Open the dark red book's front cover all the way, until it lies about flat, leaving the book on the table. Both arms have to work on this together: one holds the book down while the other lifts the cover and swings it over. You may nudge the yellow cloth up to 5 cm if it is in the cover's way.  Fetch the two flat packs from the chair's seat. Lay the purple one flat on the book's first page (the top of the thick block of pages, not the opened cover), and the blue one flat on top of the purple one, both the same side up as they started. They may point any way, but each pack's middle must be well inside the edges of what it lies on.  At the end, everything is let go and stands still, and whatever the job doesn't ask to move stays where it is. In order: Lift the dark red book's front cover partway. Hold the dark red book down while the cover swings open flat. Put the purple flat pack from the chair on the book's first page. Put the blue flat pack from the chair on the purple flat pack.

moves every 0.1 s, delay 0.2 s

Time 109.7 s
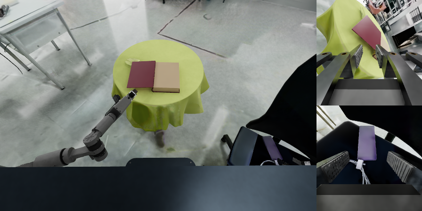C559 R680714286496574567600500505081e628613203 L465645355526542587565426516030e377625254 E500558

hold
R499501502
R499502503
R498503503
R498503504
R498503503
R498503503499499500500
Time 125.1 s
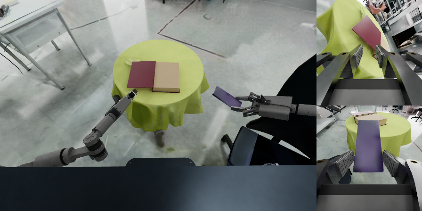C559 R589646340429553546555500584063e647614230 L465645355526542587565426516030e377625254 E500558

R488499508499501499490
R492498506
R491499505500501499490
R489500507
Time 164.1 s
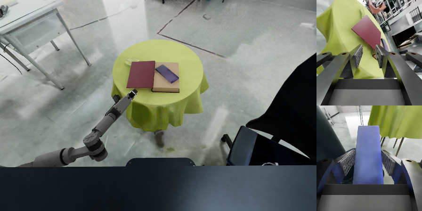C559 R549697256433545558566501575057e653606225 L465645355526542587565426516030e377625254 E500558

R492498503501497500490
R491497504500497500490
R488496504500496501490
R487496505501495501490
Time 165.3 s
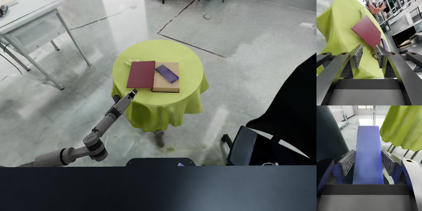C559 R535693261421543545550501587057e653609238 L465645355526542587565426516030e377625254 E500558

R487494506501495501490
R488495506501496501490
R488496506500496500490
R487495506500496500490
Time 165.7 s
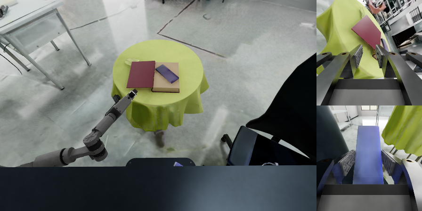C559 R530691263418542540544501590057e653610243 L465645355526542587565426516030e377625254 E500558

R487494506500495501490
R487495506500495501490
R491496505501497501490
R492495505501498501490
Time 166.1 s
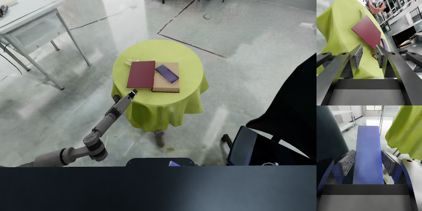C559 R524689265415541534537501593057e652610248 L465645355526542587565426516030e377625254 E500558

R491495506500497500490
R489494508500496500490
R489493508500496500490
R489493508500497500490
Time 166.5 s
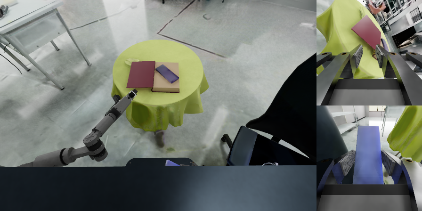C559 R520687266414541530533501594057e651611253 L465645355526542587565426516030e377625254 E500558

R489493508500497501490
R489493507500496501490
R489493508501496500490
R493495506e498501505
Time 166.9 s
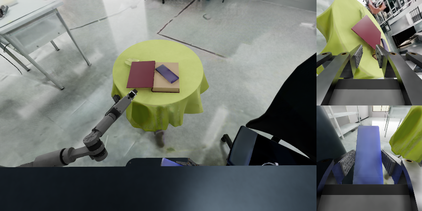C559 R516684269412540525528501596057e650611259 L465645355526542587565426516030e377625254 E500558

R483484517500495500490
R471472530500492500490
R471462542501494500490
R477461541500495499490
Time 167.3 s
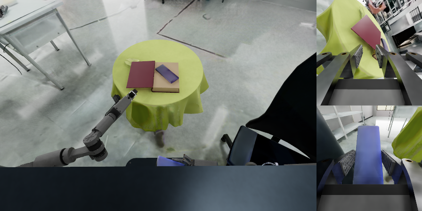C559 R509678276411541518520501598057e649611265 L465645355526542587565426516030e377625254 E500558

R482459542
R485458545501500499490
R488460544500501498490e487510498
R489459545500502498490
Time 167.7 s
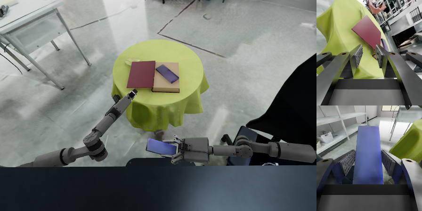C559 R501662293411544513515501599057e645611272 L465645355526542587565426516030e377625254 E500558

R491461547500501498490
R490460549500502498490
R494474534
R496486519
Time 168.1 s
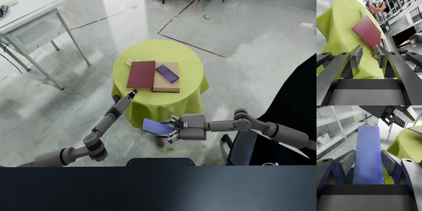C559 R497647312414548515518502598057e640613277 L465645355526542587565426516030e377625254 E500558

R499493512500501499490
R499493513
R498492513500501499490
R499493513
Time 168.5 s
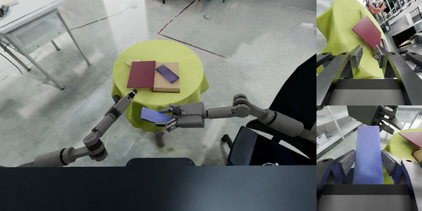C559 R496642318414549516519501598057e637612284 L465645355526542587565426516030e377625254 E500558

R499492513500501499490
R499493513
R498495509501501500490
R500496510500502499490
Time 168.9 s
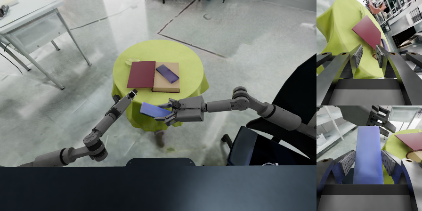C559 R495639324415550517520501598057e635611289 L465645355526542587565426516030e377625254 E500558

R500496512e498494512
R500495514500502499490e499493513
R501496514500503498490
R501495514
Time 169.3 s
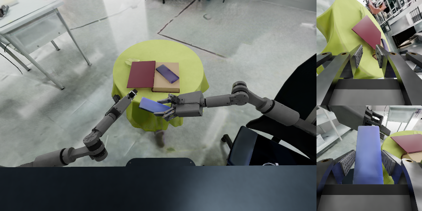C559 R495636329416551519523501597057e634609292 L465645355526542587565426516030e377625254 E500558

R500495514500502499490
R500496514500503499490
R500495514500502499490
R500497509e499494510
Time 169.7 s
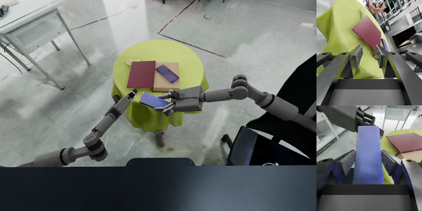C559 R496636334418553522527500596057e632608296 L465645355526542587565426516030e377625254 E500558

R501498510499502499490
R503499513499503498490
R502498514500503498490
R502498515500503499490
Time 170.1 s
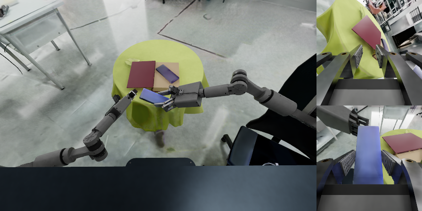C559 R496634339420555524529501596057e631606299 L465645355526542587565426516030e377625254 E500558

R502498515499504499490
R502499514499504498490
R502498514500503498490
R502498514500503499490e498493510
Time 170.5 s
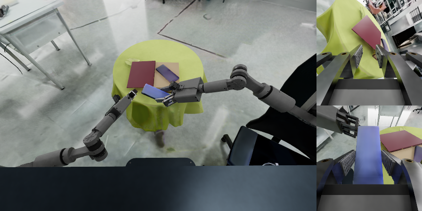C559 R498634345423557528534501594057e630605301 L465645355526542587565426516030e377625254 E500558

R501498510e500493508
R502500510499502499490
R503502512499504498490
R504501514499504498490
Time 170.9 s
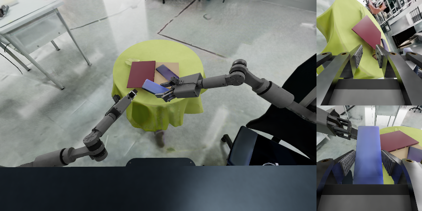C559 R498633350425558530538501593057e628603304 L465645355526542587565426516030e377625254 E500558

R503500514499504498490
R503501514499504498490
R503500513499504499490
R503501514499504499490
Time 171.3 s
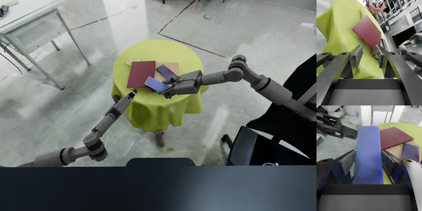C559 R500634356429562534543501590057e626603306 L465645355526542587565426516030e377625254 E500558

R503501514499504498490
R502500510
R502500510500502499490
R504503512499504499490
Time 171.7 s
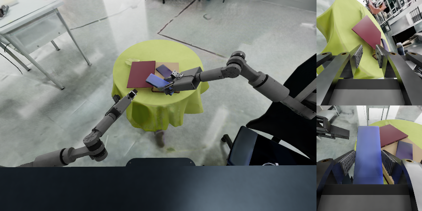C559 R502635361432564537548501588057e624602307 L465645355526542587565426516030e377625254 E500558

R504502513499505498490
R504502513499504498490e496495507
R503501513499504499490e497494508
R504502514499504498490
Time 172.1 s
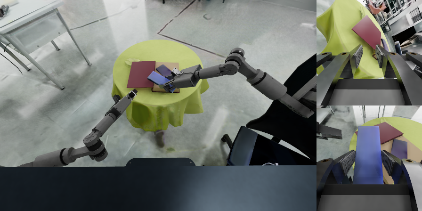C559 R503636366436566540553500585057e623602309 L465645355526542587565426516030e377625254 E500558

R504502514499504498490
R504502514499504499490
R502502509499503499490
R503502509499503499490
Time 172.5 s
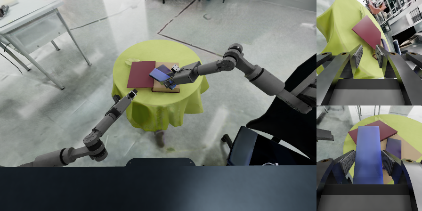C559 R505637372440568543558500581057e621600311 L465645355526542587565426516030e377625254 E500558

R503502512498504499490
R504502514498505498490
R504502513499504498490
R504502513499504499490
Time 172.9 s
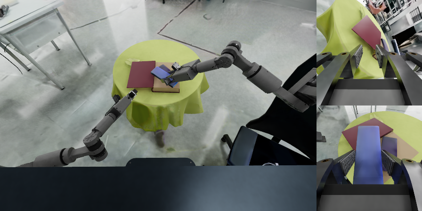C559 R507638377445570544563501578057e618599313 L465645355526542587565426516030e377625254 E500558

R504503513498504499490
R504502513498504499490
R503502513499504499490
R502502510499503499490
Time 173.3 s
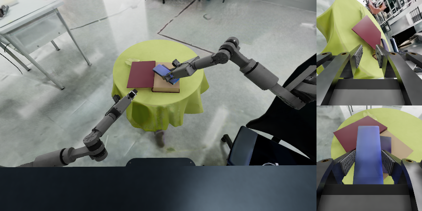C559 R509639383448572546567501574057e616598315 L465645355526542587565426516030e377625254 E500558

R502504508499503499490
R502504508499503499490
R502505507499503499490
R502505507
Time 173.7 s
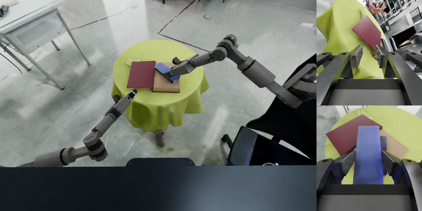C559 R510640387452574547571501571057e613597316 L465645355526542587565426516030e377625254 E500558

R502505506499502499490
R502505506
R500503506500502500490e494504498
R501503505e495504498
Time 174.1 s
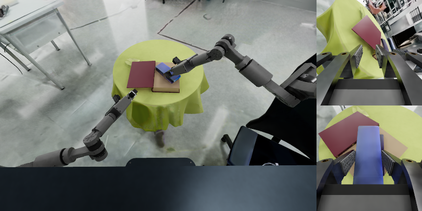C559 R511642389454575548573500569057e612597316 L465645355526542587565426516030e377625254 E500558

R500503504499501500490
R501503503
R501503503499501500490
R501503504499502499490
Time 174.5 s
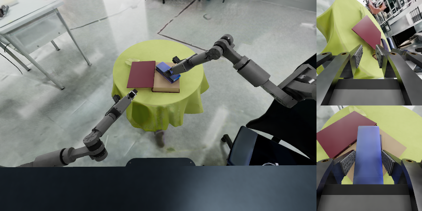C559 R512644392456576549575501567057e610598316 L465645355526542587565426516030e377625254 E500558

R501502504
R501502503
R501503503500501500490
R501503504
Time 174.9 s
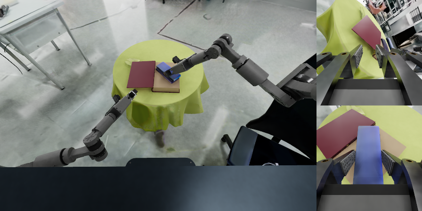C559 R512644393457576549576500566057e609598316 L465645355526542587565426516030e377625254 E500558

R500503503499502500490
R501503503
R501502504
R501501502
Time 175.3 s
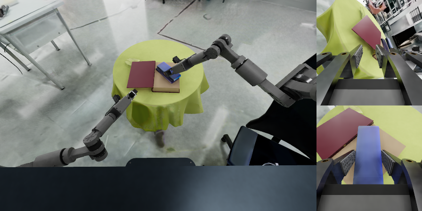C559 R512646394458577549577501564057e608598316 L465645355526542587565426516030e377625254 E500558

hold
hold
hold
hold
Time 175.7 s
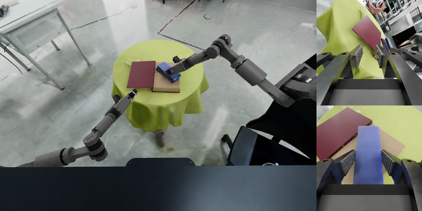C559 R513646395459577549577501564057e608598316 L465645355526542587565426516030e377625254 E500558

R500502500
R500504500
R500505500
R500505500
R500505500
R499505500
R500505500
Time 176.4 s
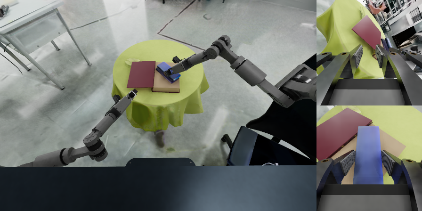C559 R513647396458576549577501564057e608598316 L465645355526542587565426516030e377625254 E500558

R500505500
R500505500
R500503500
R500503499
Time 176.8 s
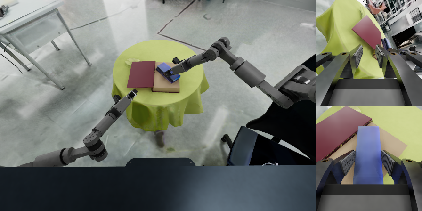C559 R513649396458576550577501563057e608599316 L465645355526542587565426516030e377625254 E500558

R500504499
R500504500
R500505500
R500505500
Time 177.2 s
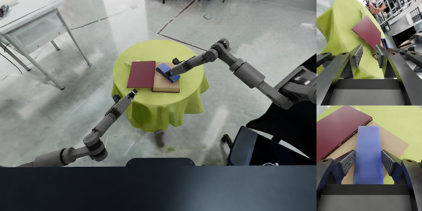C559 R512649396458576550577501564057e608599315 L465645355526542587565426516030e377625254 E500558

R500500500
R500500500
R500501500
R500500500
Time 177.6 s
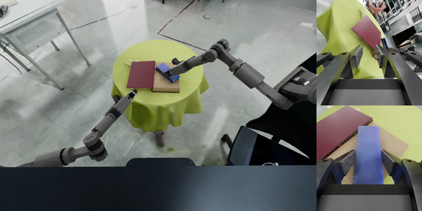C559 R512650396458576550577501564057e607599315 L465645355526542587565426516030e377625254 E500558

R501499499
hold
hold
hold
hold
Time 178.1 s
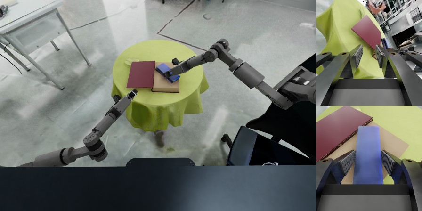C559 R512650396458576550577501564057e607599315 L465645355526542587565426516030e377625254 E500558

R500500500500500500525
R500500500500500500525
R500500500500500500524
R499500500500500500510
hold
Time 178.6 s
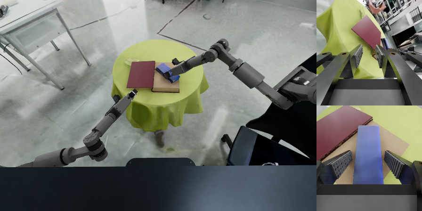C559 R512650396458576550577501564076e607599315 L465645355526542587565426516030e377625254 E500558

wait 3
R501488499
R502476498
R503471496
R505470496
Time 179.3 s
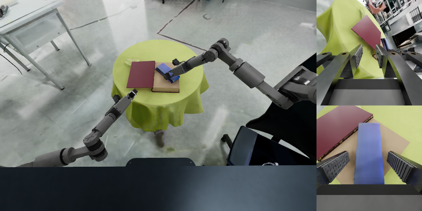C559 R513646394458577549577501564081e608598316 L465645355526542587565426516030e377625254 E500558

R505471494
R506472494
R506472494
R506472494e503494504
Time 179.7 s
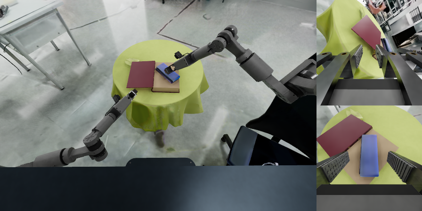C559 R515635392458577549577501564081e610594319 L465645355526542587565426516030e377625254 E500558

R503483497e501499501
R500495500
hold
hold
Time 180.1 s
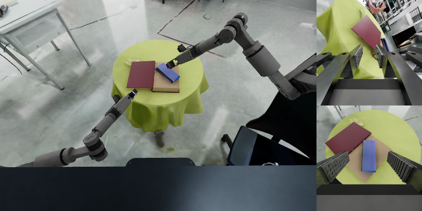C559 R516626391458576550577501564081e612592320 L465645355526542587565426516030e377625254 E500558

hold
hold
hold
hold
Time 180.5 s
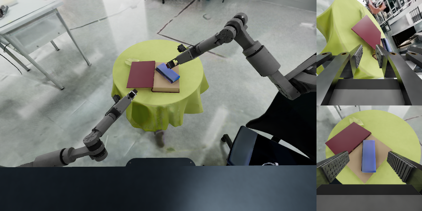C559 R516626391458576549577501564081e612592320 L465645355526542587565426516030e377625254 E500558

hold
hold
hold
hold
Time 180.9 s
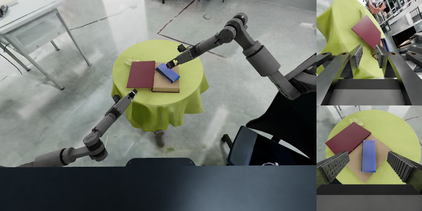C559 R516627391458576549577501564081e612592320 L465645355526542587565426516030e377625254 E500558

hold
hold
hold
hold
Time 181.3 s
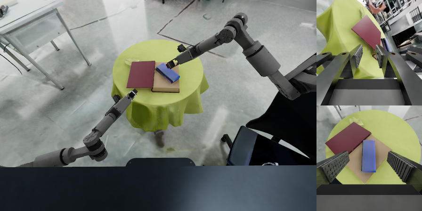C559 R516627391458576549577501564081e612592320 L465645355526542587565426516030e377625254 E500558

done
